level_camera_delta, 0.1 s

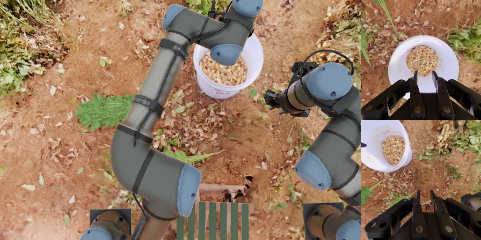R 313 859 157, 0 100 -1, 90 0 -43, 26. L 178 966 403, -1 100 2, 16 -2 99, 38. Camera 1304, 1 99 14, 100 -1 0

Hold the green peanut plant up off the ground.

R500500500500500500499 L438494454507491505500
